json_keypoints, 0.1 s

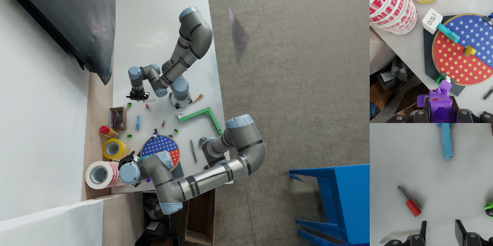R 284 -388 64, 14 15 -98, 89 -46 6, 39. L 392 148 391, -1 -1 -100, -87 -49 1, 27. Camera 219 244 1429, -11 -24 -96, -91 42 0
{"right": {"points": [267.2, -406.8, 181.2, 258.3, -374.8, 62.2, 310.6, -401.9, 65.6]}, "left": {"points": [393.3, 148.1, 511.3, 371.5, 135.8, 391.6, 412.6, 159.2, 391.0]}}

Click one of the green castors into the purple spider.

{"right": {"points": [277.3, -415.4, 174.0, 279.3, -378.5, 56.0, 324.1, -417.6, 59.6]}, "left": {"points": [393.5, 148.1, 511.3, 383.5, 142.7, 391.4, 401.0, 152.6, 391.2]}}
